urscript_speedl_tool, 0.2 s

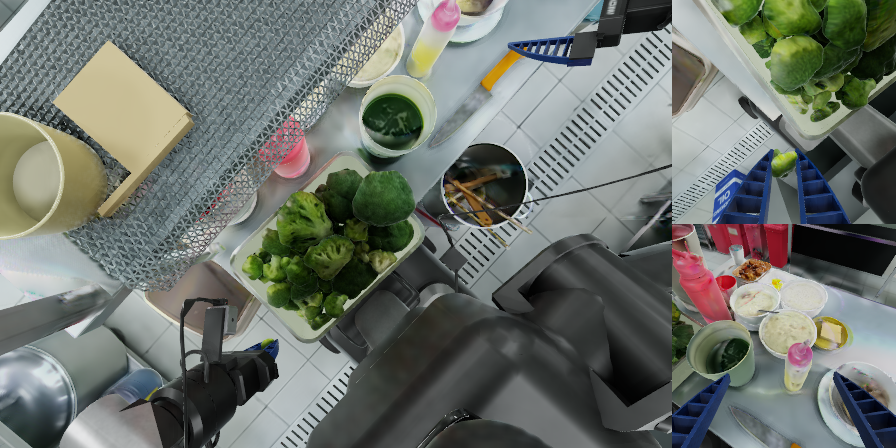R 273 463 290, -80 57 19, 22 -1 98, 102. L -115 602 -236, 34 94 6, 92 -35 20, 20. Camera 760, 1 100 -2, 100 -1 0

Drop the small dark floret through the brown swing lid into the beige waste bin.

speedl(in_tool([0.000, 0.000, 0.000, 0.00, 0.00, 0.00]), a=5) # right
rq_move(0) # right
speedl(in_tool([-0.041, -0.072, -0.022, 0.07, 0.05, -0.09]), a=5) # left
rq_move(221) # left
